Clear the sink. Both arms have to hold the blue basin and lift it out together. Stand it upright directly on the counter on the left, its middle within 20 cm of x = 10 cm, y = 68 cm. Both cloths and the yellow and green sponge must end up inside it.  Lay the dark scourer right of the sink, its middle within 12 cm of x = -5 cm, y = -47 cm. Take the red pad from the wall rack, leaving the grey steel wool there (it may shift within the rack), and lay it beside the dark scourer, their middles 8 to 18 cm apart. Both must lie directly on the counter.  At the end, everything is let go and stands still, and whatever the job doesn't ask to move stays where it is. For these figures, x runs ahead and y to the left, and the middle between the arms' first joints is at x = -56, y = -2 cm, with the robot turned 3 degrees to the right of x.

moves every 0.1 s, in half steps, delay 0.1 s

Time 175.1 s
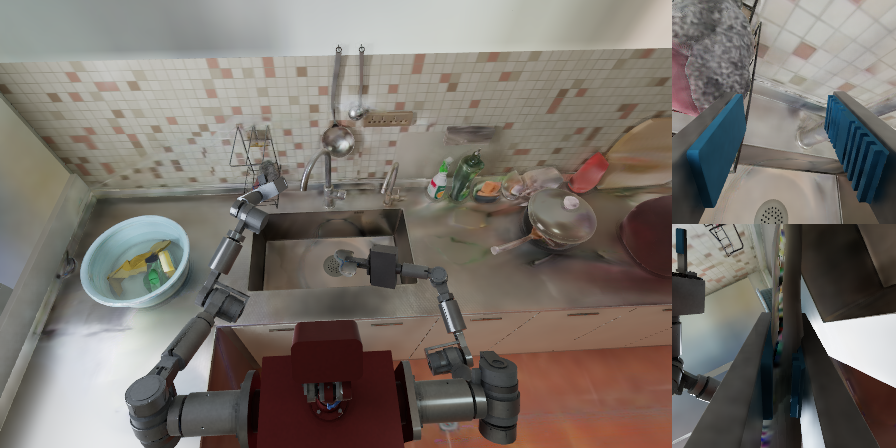C557 R508774385406520527507590456006e593775305 L446747451521557580588454509044e414729333

L498496502
hold
hold
hold
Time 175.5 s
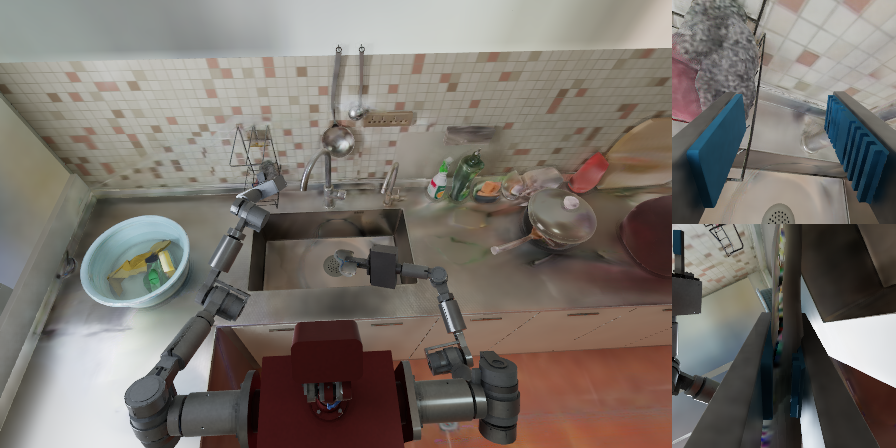C557 R508774385406520527507590456006e594776305 L446746451521557580589454510044e414728333

R510508506502504496496e504502496
R537526524505512488496e516502493
R576548546505522476496e531502490
R615564564508532464496e541502484
R653566574514538457496e551500479
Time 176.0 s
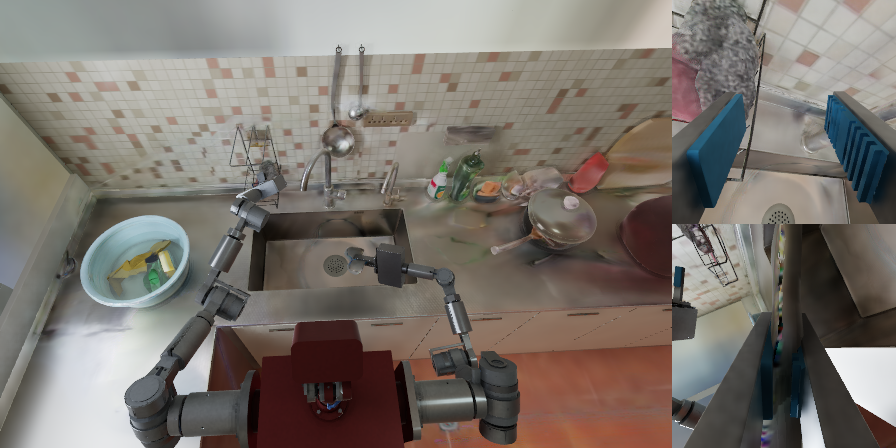C557 R524783394416534542515590458006e599776302 L446746451521557580589454510044e414728333

R682556577516542453496e557498473
R701540572518546453496e560496471
R707520562520544453496e558494469
R696500546520538455496e553490473
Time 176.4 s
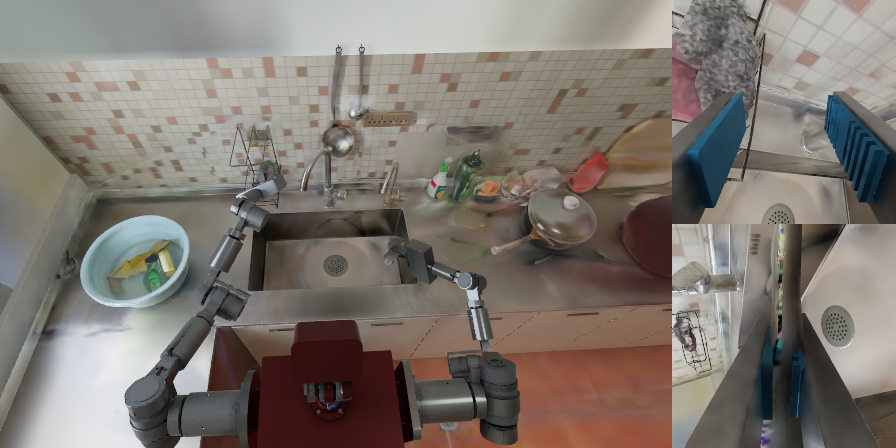C557 R565792410450551570534586462006e610775297 L446746451521557580589454510044e414728333

R669484532518532461496e543490476
R629480520515524471496e533492482
R578486510509514482496e519496487
R528494503502506494496e506498496
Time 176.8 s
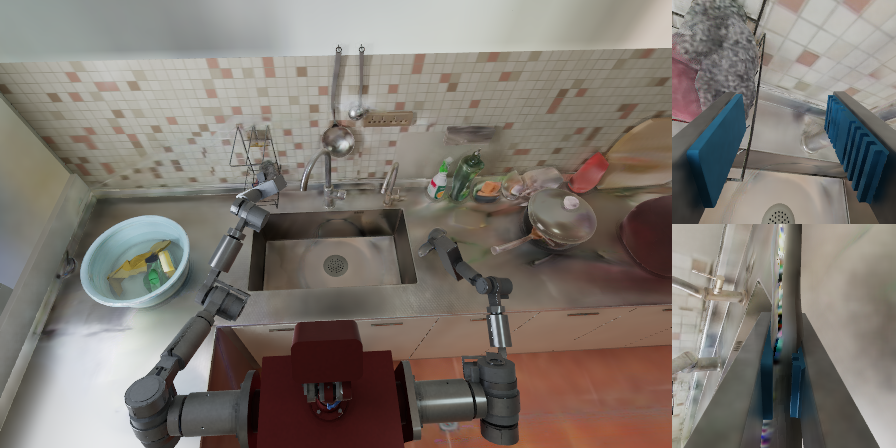C557 R594788415476550583546581464006e618774293 L446746451521557580589454510044e414728333

R504498500
hold
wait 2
R498526502e494506494
R498574502e487514479
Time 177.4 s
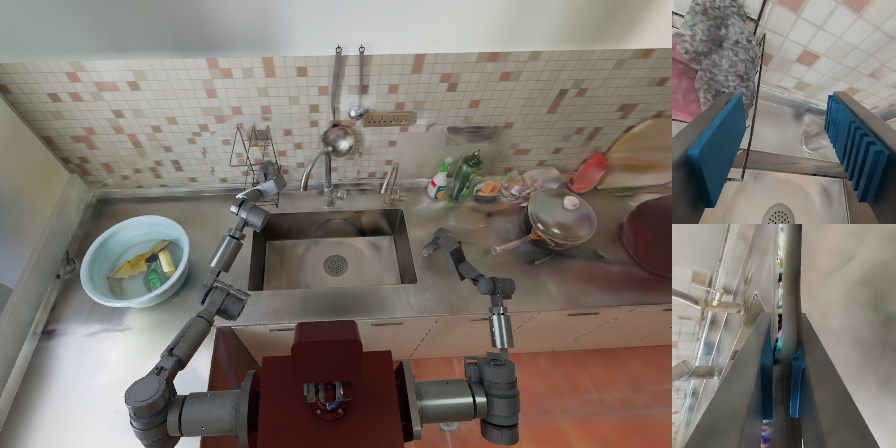C557 R595789416477549584545582465006e618774292 L446746451521557580589454510044e414728333

R500582498e485514477
R500540496e493508488
R500510498
R500500500
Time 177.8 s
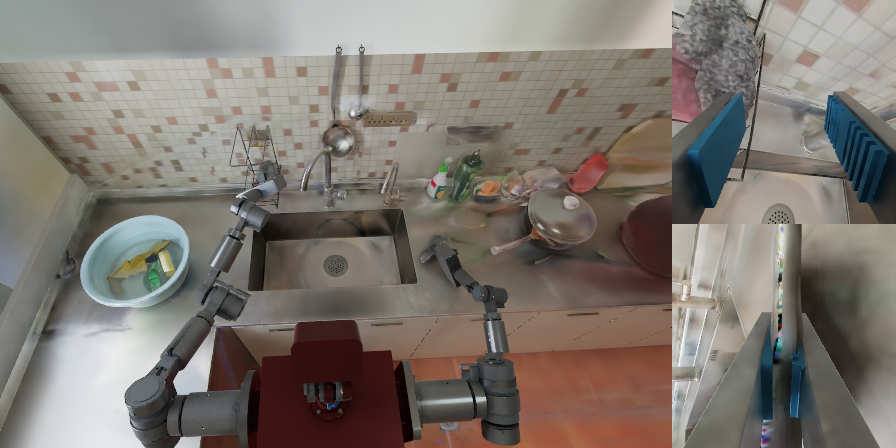C557 R594801415477550583545581464006e616776289 L446746452521557580589454510044e414728333

hold
hold
R500500500500500500521
R500500500500500500521
R500500500500500500508
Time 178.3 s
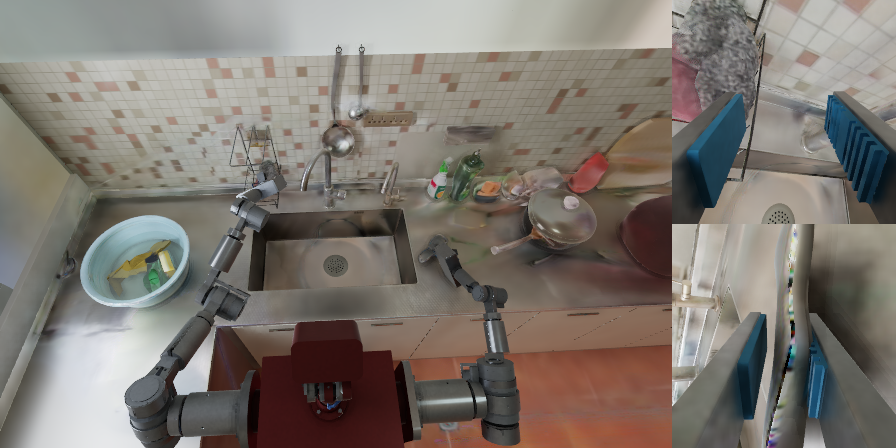C557 R594801415477550583545581464025e616776289 L446746452521557580589454510044e414728333

hold
hold
hold
R505500488
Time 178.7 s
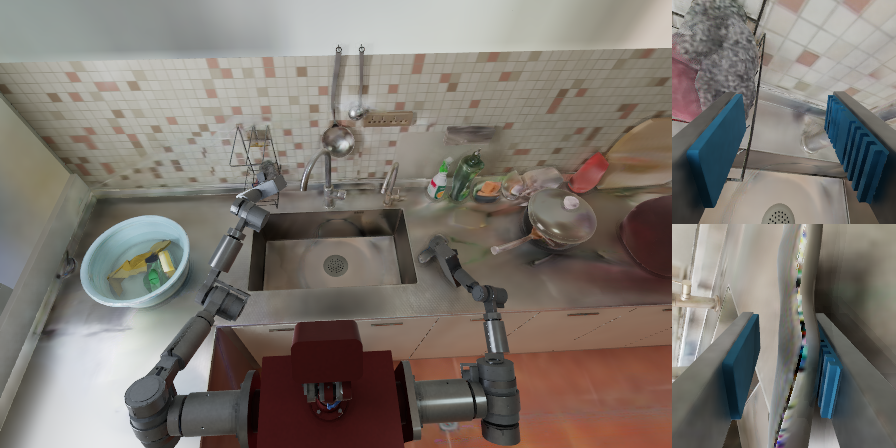C557 R594801415477550583545581464025e616776288 L446746452521557580589454510044e414728333

R507502478
R507502474
R507502472
R507502472
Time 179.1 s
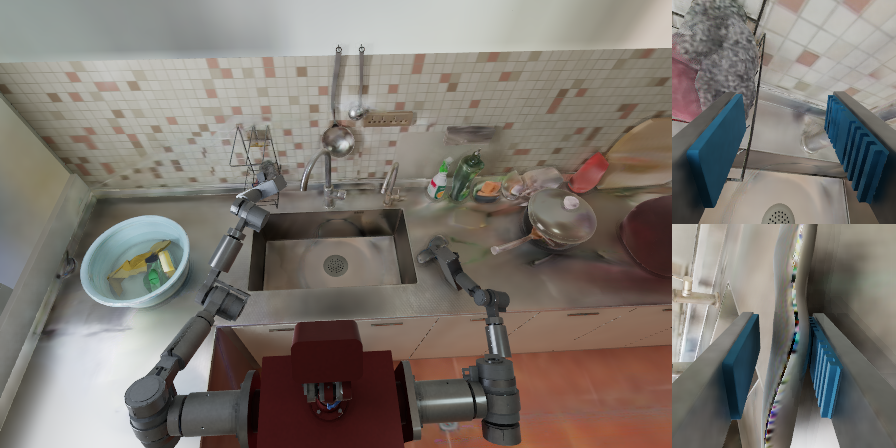C557 R595800410476550583546582464026e617776284 L446746452521557580589454510044e414728333

R507502482
R507498480
R507494476
R507496474
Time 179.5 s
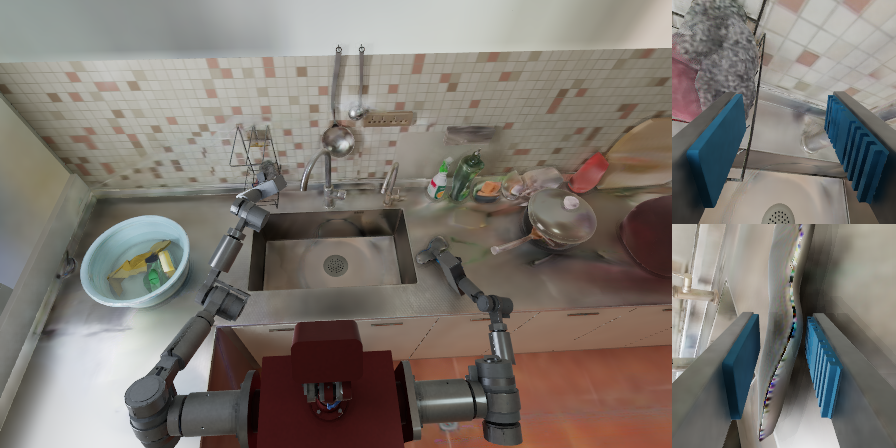C557 R597800405476550583546582464026e619777280 L446746452521557580589454510044e414728333

R507496474
R507496474
R507496480
R505488486500500500540
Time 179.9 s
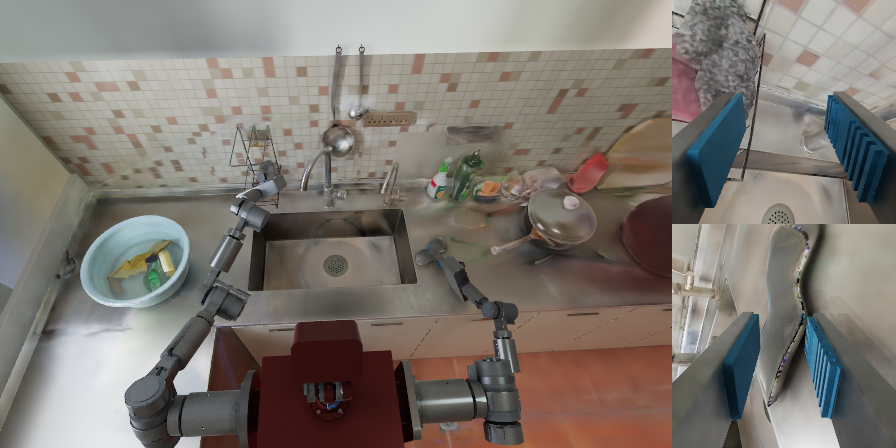C557 R598799400476550583546582464026e621776275 L446746452521557580589454510044e414728333

R503478488500500500540
R505476488500500500525
R505476488500500500509
R504480490
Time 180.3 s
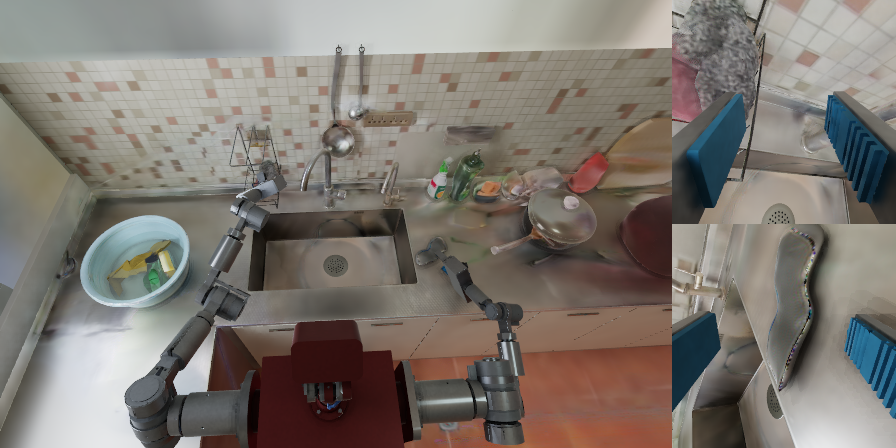C557 R599794398476550583545582465074e623775274 L446746452521557580589454510044e414728333

R502480494
R500474496
R502472496
R502474496
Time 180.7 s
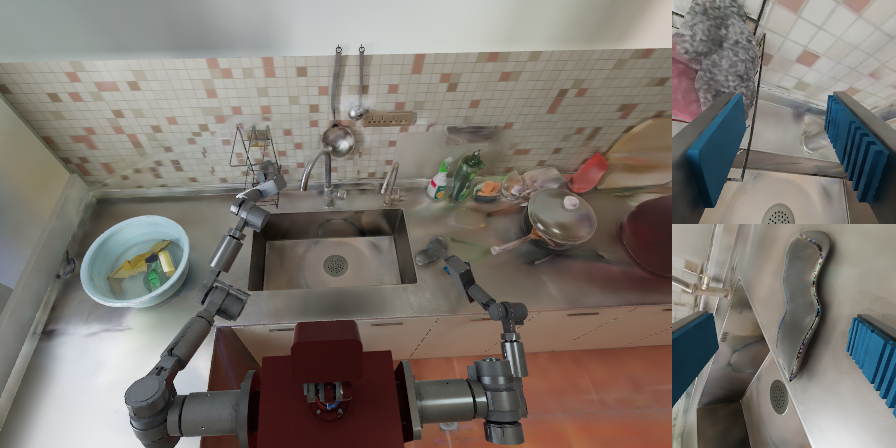C557 R599789396476550583545582464074e624774274 L446746452521557580589454510044e414728333

R502472496
R502474496
R502484498
hold
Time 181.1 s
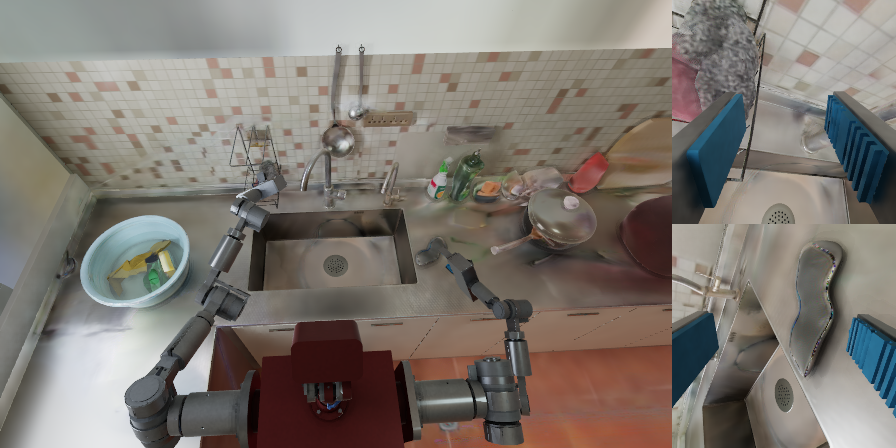C557 R599785395476550583545582464074e626774275 L446746452521557580589454510044e414728333

hold
hold
L500500500500500502530
L500500500500500500530
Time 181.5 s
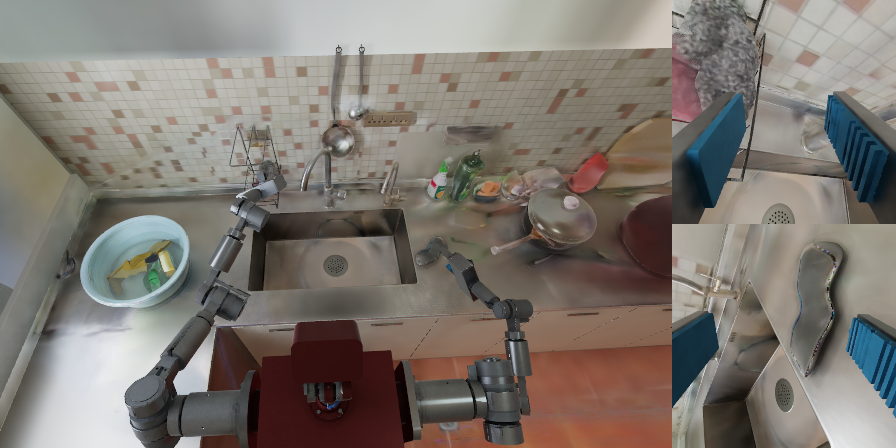C557 R599785395476550583545582464074e626773275 L446746452520557580589455510066e414728333

L500500500500500500508
hold
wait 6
L502510504
L503522510
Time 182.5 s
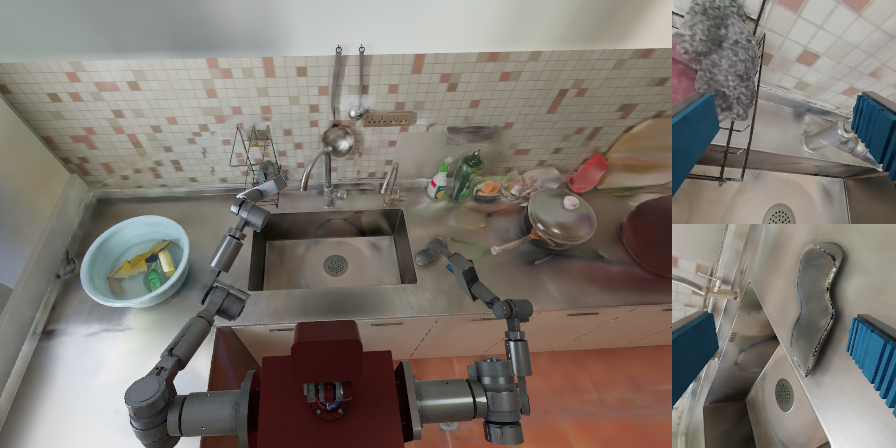C557 R599785395476550583545582464074e626773275 L446747452520557580589455510075e414728333

L503526510
L503526510
L504520508e490486505
L504518508e488484505
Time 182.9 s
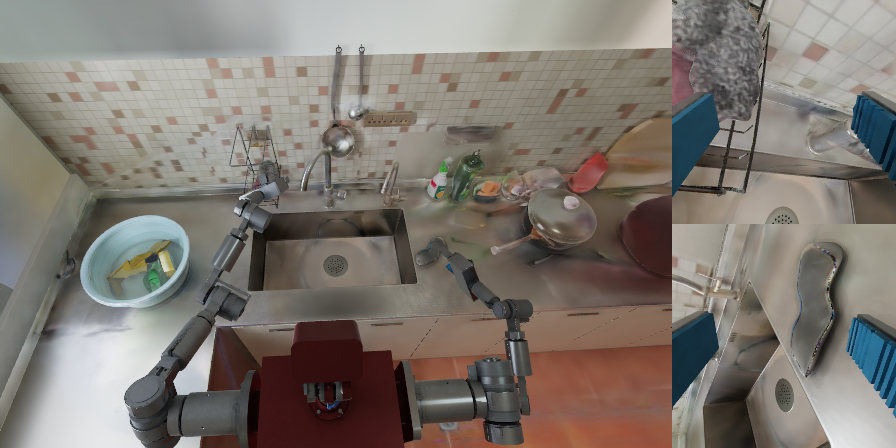C557 R599785395476550583545582464074e626773275 L448753453520558579589455510075e415727334

L503524510498502502500
L503524510
L503524510
L504518508
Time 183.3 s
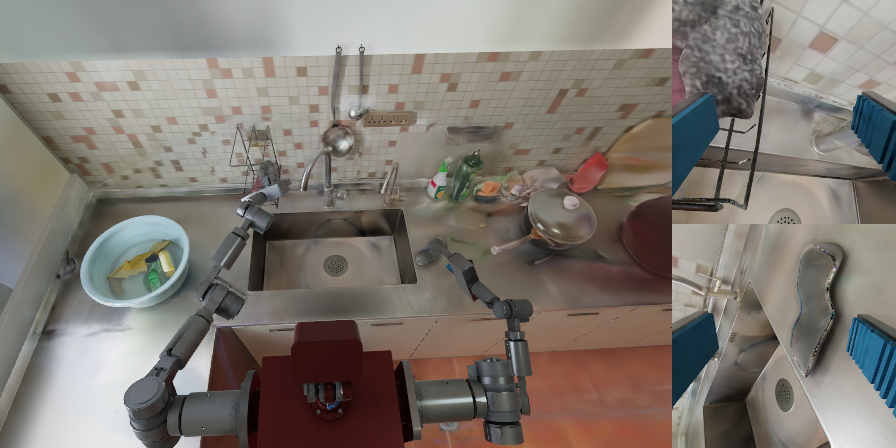C557 R599785395476550583545582464074e626773275 L447758456520558579589456510075e414724334

L502518506
L500524506504500498500
L500518504e486518499
L498514504
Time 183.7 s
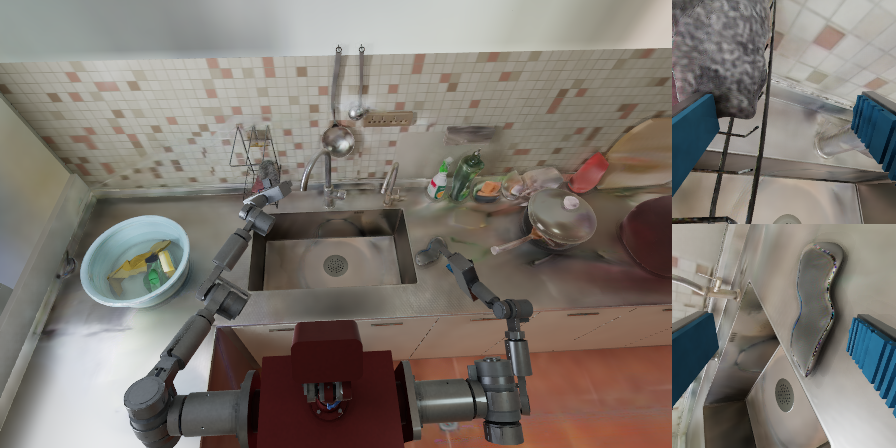C557 R599785395476550583545582464074e626773275 L448761457521556580589455509075e415724334

L494512504504500500500
L500500500500500500500
L500500500500500500500
L496508502
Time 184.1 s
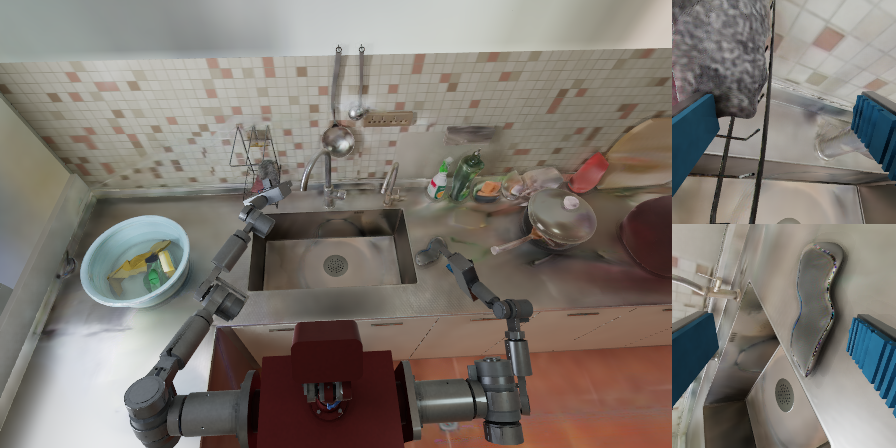C557 R599785395476550583545582464074e626773275 L449760458521555581589454507075e414725334

L498510500
hold
L502494496e498504500
L504476490e492510498
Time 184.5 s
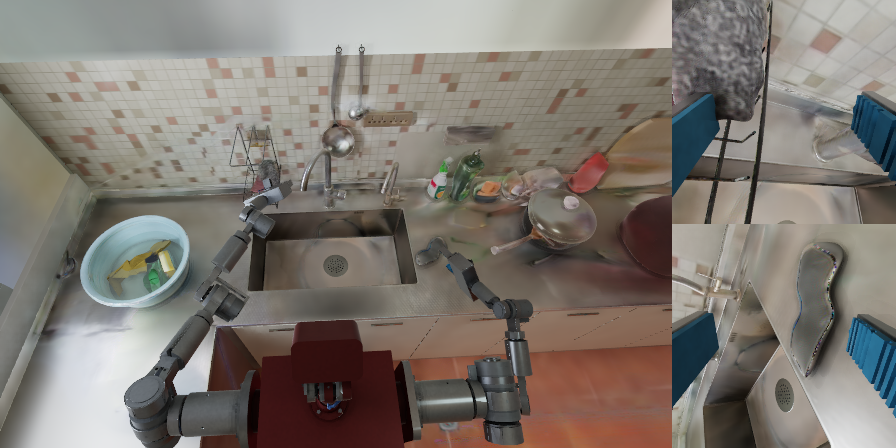C557 R599785395476550583545582464074e626773275 L448761458521555581589455507074e413726334

L503462480e488516497
L503452474e486520495
L497458472e488518495
L497472482e492514498
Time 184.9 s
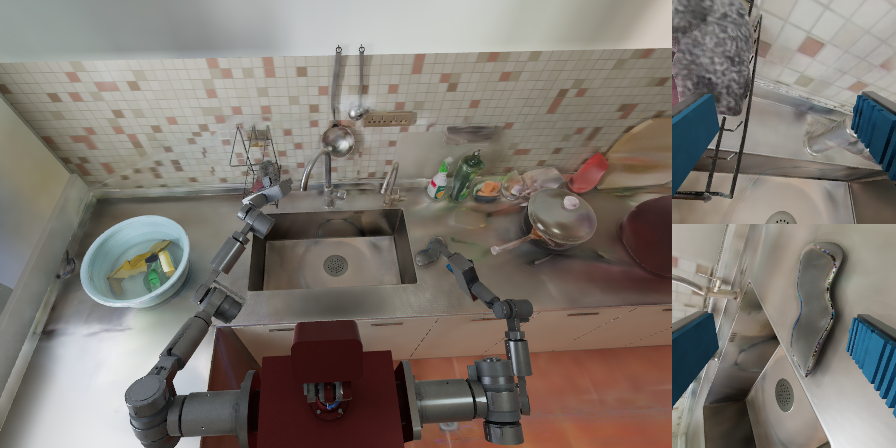C557 R599785395476550583545582464074e626773275 L449751453521555581589455508075e411729334

L498490492e496504498
hold
hold
hold
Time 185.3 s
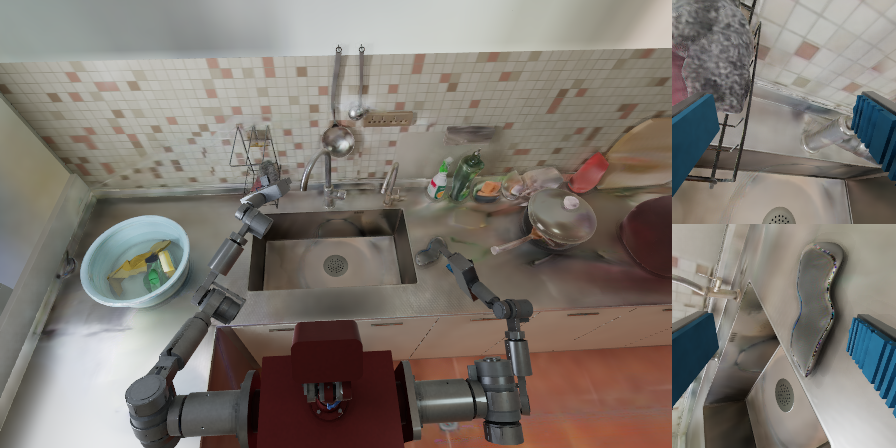C557 R599785395476550583545582464074e626773275 L448750452521555581589455508075e411730333

hold
L500510508
L499520514
L499522514498500500500
L500514510
L501512510498500500500
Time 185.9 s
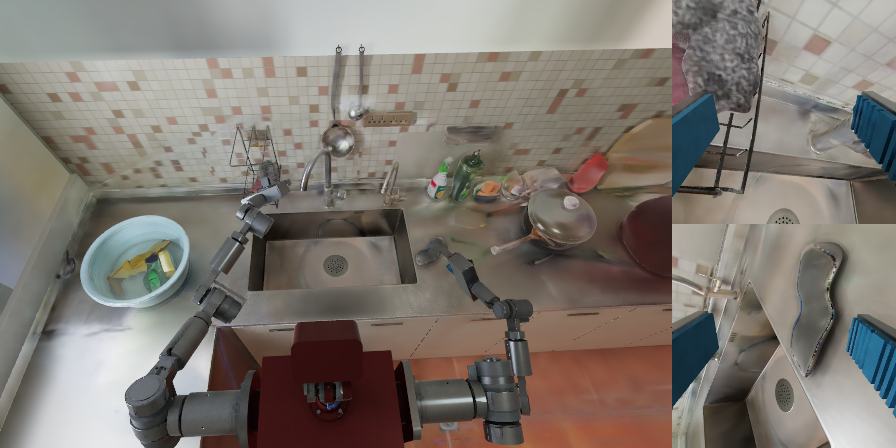C557 R599785395476550583545582464074e626773275 L448755454520556580589455509075e412728334

L501520514
L499522516498500502500e508464506
L500514510e504468506
L500512506502500500500
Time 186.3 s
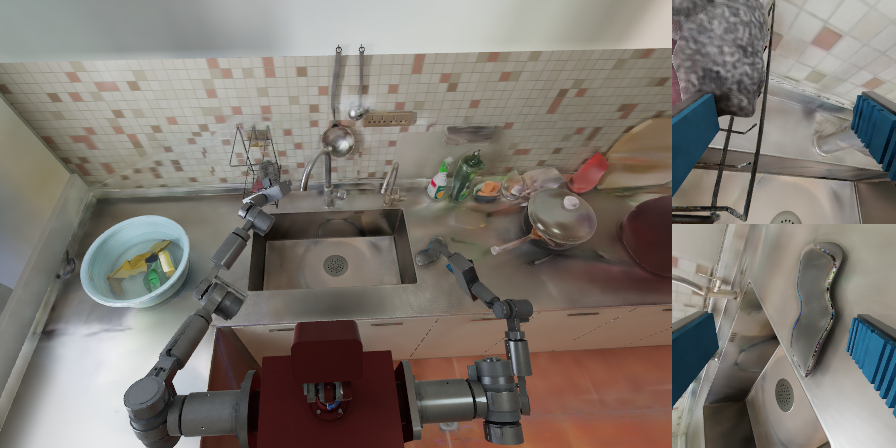C557 R599785395476550583545582464074e626773275 L447759457520558579589456510074e413724335

L500524506504500498500
L500520504
L496516504
L494514504502500498500
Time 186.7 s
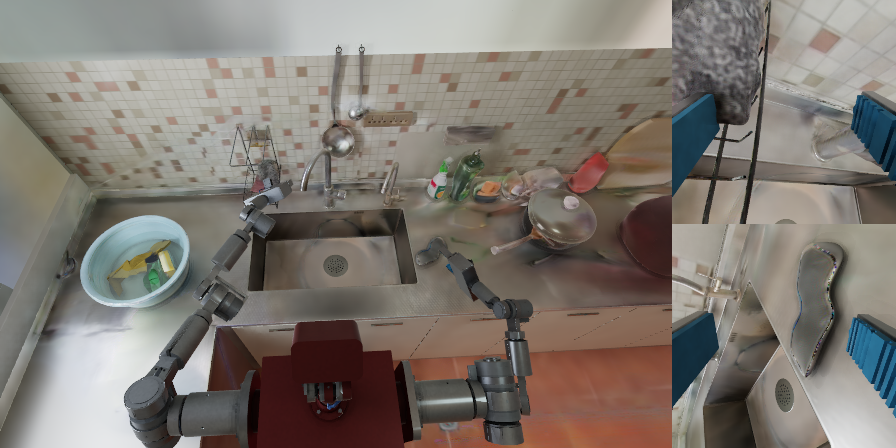C557 R599785395476550583545582464074e626773275 L448761458521555581589455507075e413724335

L482508501e480510501
L474506499498500500500
L468506500496498502500
L470502501496498502500
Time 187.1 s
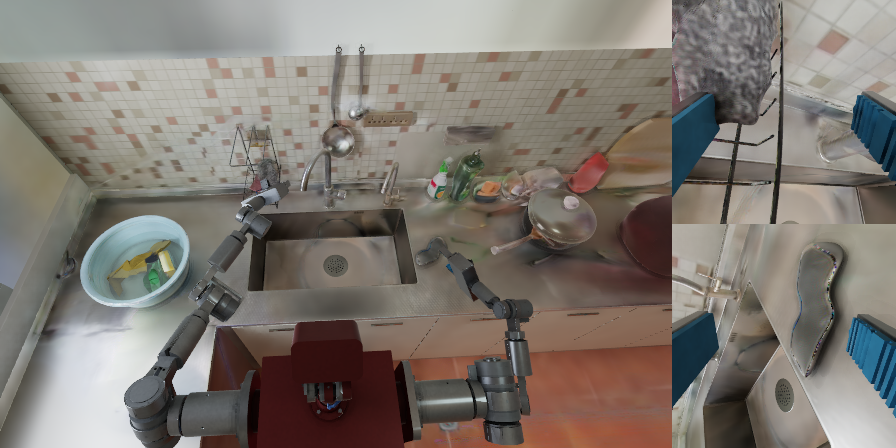C557 R599785395476550583545582464074e626773275 L445762459522555581588454508074e410725335

L480502499
L480502501
L474502501498500500500
L470500501
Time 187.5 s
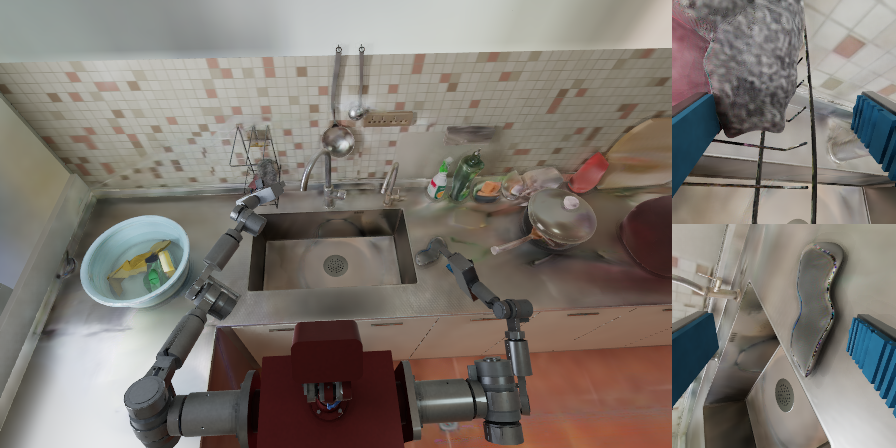C557 R599785395476550583545582464074e626773275 L439763459521556580589455509074e408724335

L472500501498500502500
L478502501
L492492492
L505484484
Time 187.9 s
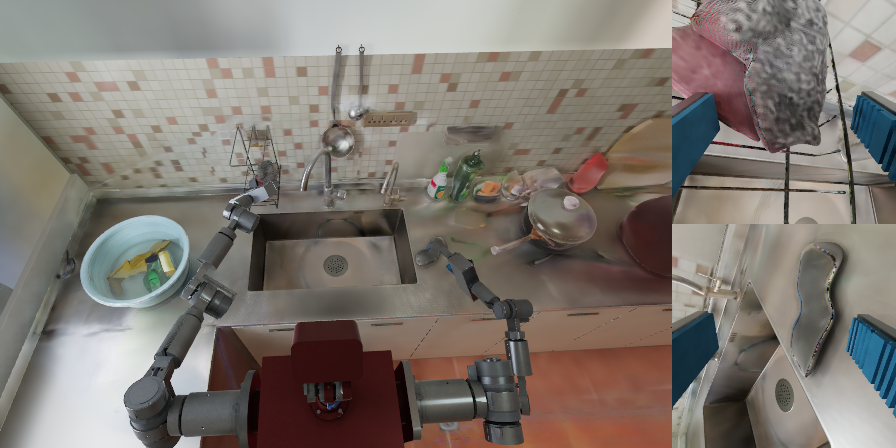C557 R599785395476550583545582464074e626773275 L434762458520558579589456510074e405725335

L505484482
L499482486
L491480490
L491478490
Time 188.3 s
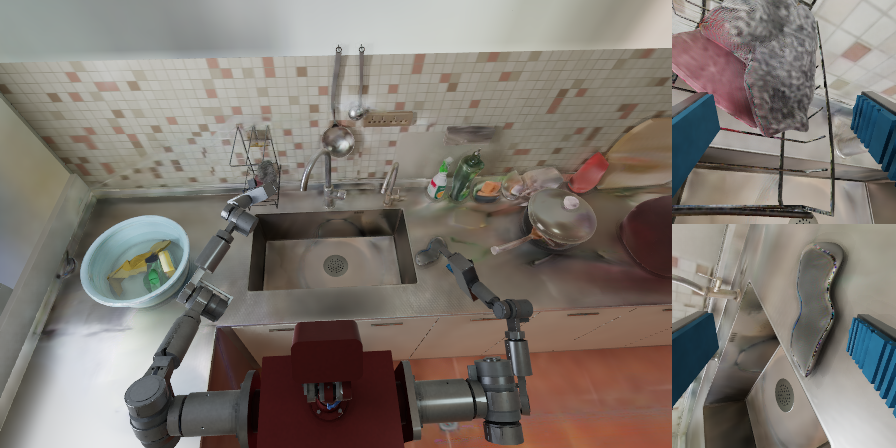C557 R599785395476550583545582464074e626773275 L434758455520558579589456510074e401728334

L489478489
L489478489
L491478490
L490478492
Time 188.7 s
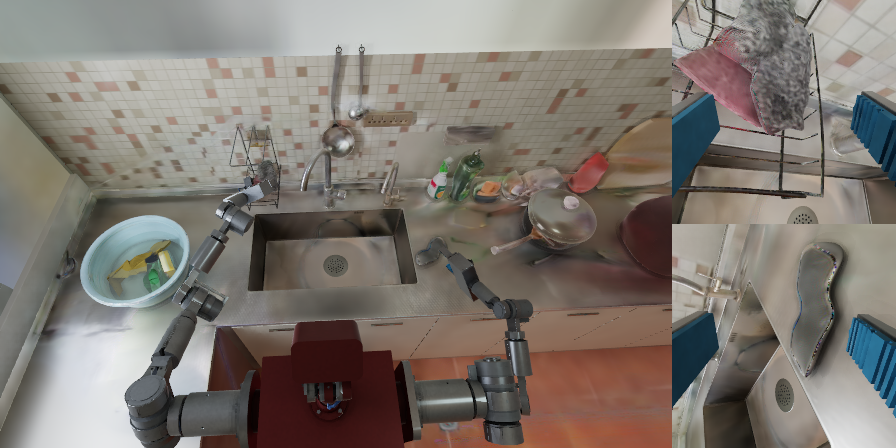C557 R599785395476550583545582464074e626773275 L432753453520558579589456509074e398728334

L490478492
L494488494
hold
hold
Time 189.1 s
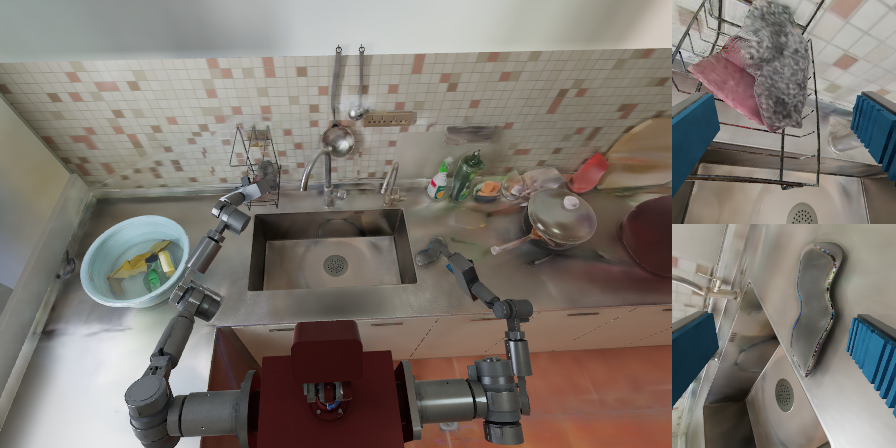C557 R599785395476550583545582464074e626773275 L431751451520558579589456510074e397728333

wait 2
L510506504
L517510511
L521510513
L518508509
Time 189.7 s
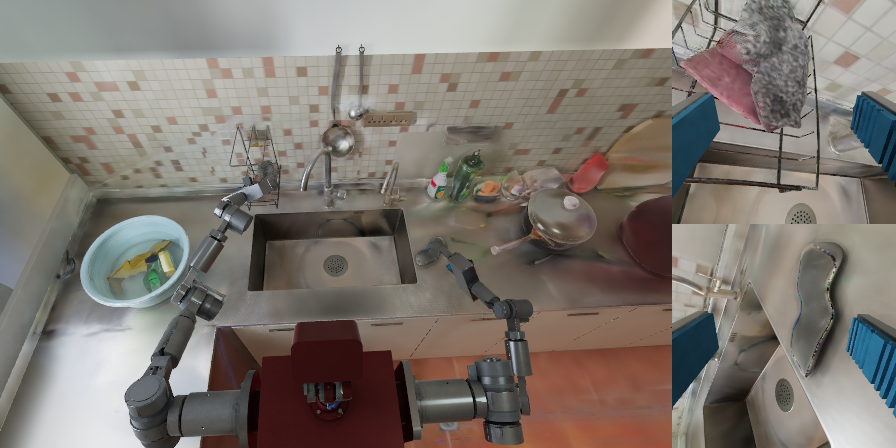C557 R599785395476550583545582464074e626773275 L434753453520558579589456510074e399727334

L520510509
L521512511
L523510511
L518508509
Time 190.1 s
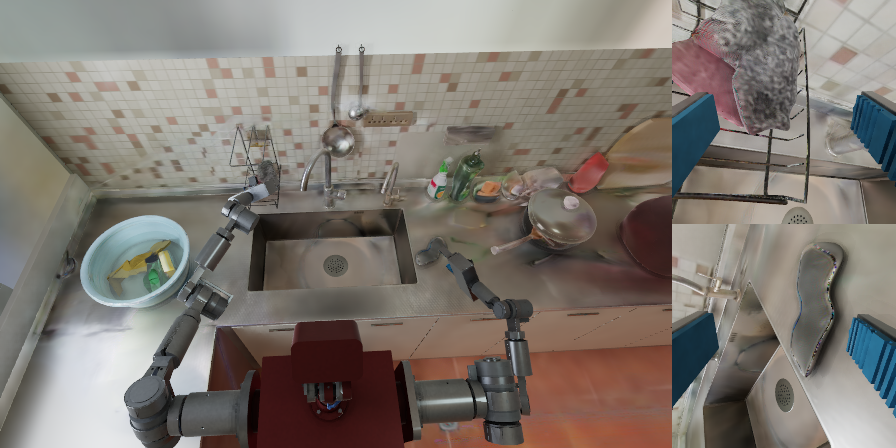C557 R599785395476550583545582464074e626773275 L438756455520558579589456510074e404725335

L520508509
L519510511
L523510513
L519508511
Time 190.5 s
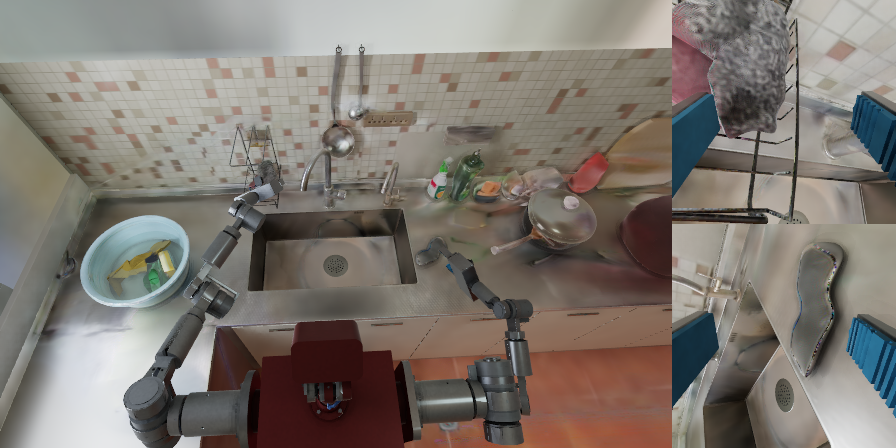C557 R599785395476550583545582464074e626773275 L442758457520558579589456511074e408723335

L508514506504500498500
L504520506506500498500
L498522504
L496514502502500498500
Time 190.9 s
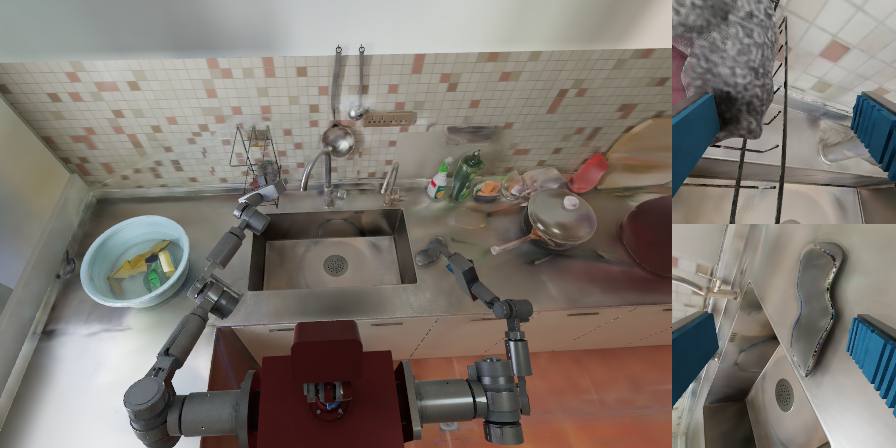C557 R599785395476550583545582464074e626773275 L443760459521555581589454508074e410723335

L494514502
L484510501
L476504501498500502500
L472502501
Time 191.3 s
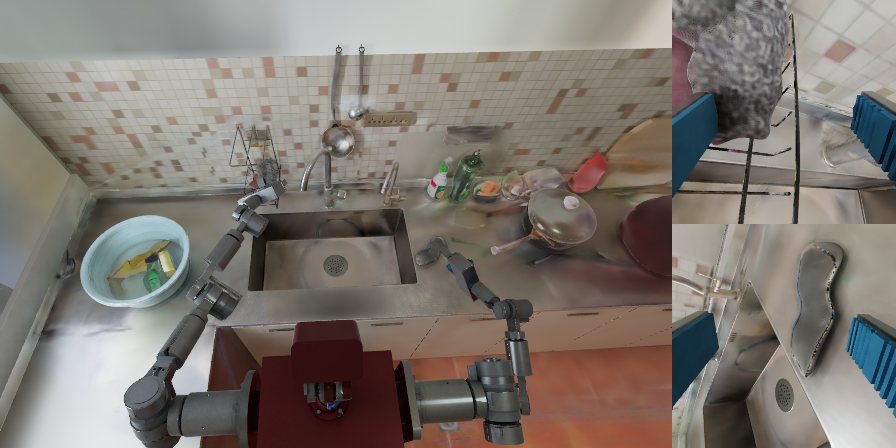C557 R599785395476550583545582464074e626773275 L441762459521555581589455508074e409724335

L474500501
L474500503
L472500503e482494501
L482500501
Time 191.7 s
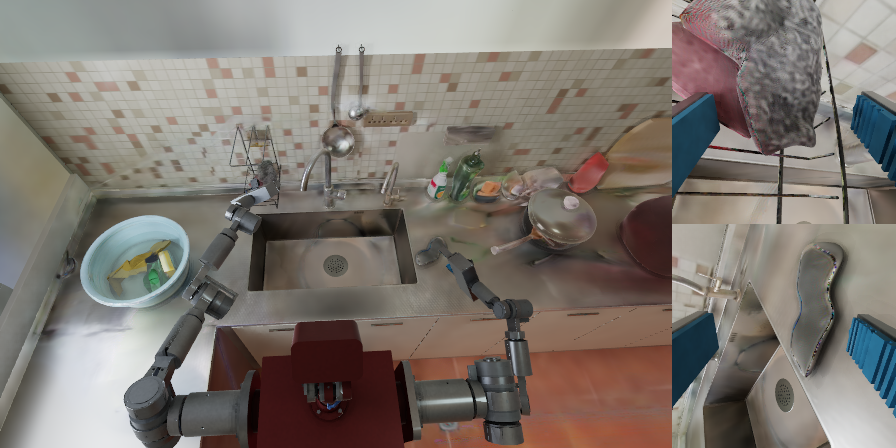C557 R599785395476550583545582464074e626773275 L435763460521556581589454509074e405725335

L498492492
L507484484
L507486482
L499482486
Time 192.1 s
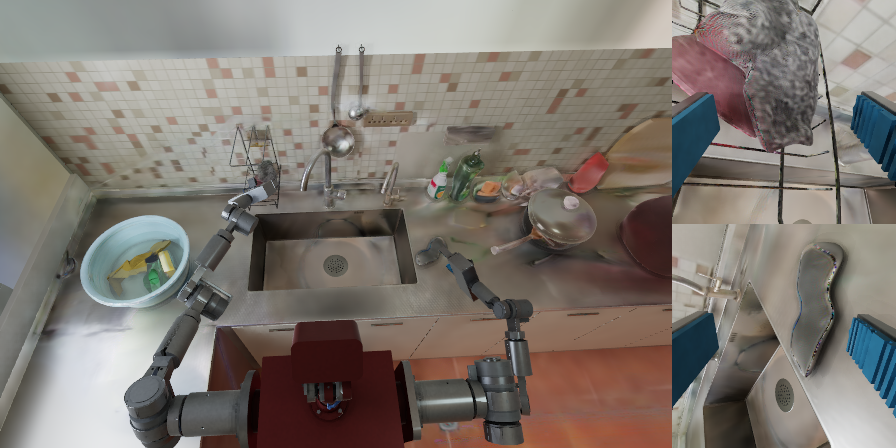C557 R599785395476550583545582464074e626773275 L435760457520556581589455509074e402727334

L491478488
L489478489
L491478490
L491478490
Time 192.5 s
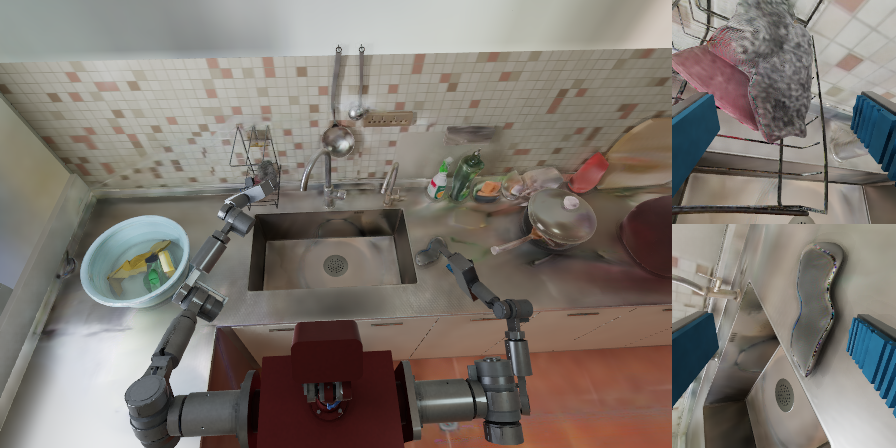C557 R599785395476550583545582464074e626773275 L433755455520556581589455509074e398728334

L491478490
L491478490
L491478490
L494488496e504504498
